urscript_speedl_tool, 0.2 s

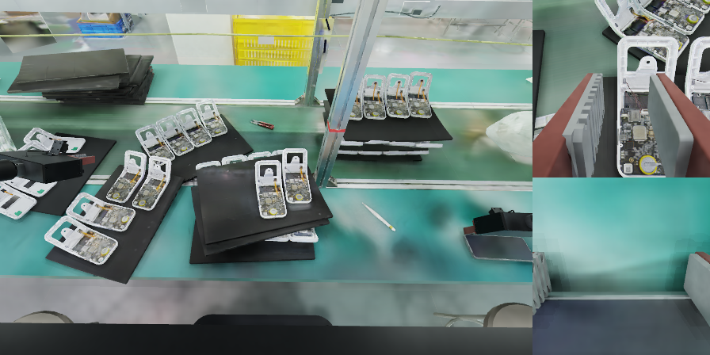R 639 679 336, 2 95 32, 100 -1 -5, 65. L -495 526 473, 24 63 74, 96 -4 -28, 21. Base. Head 0 52. Camera 697, 1 79 62, 100 -1 0

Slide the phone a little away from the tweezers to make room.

speedl(in_tool([-0.096, -0.020, -0.035, 0.16, -0.02, -0.52]), a=5) # right
rq_move(20) # right
speedl(in_tool([0.000, 0.000, 0.000, 0.00, 0.00, 0.00]), a=5) # left
rq_move(180) # left
set_base([0.000, 0.000, 0.01])
set_head([0.00, 0.00])
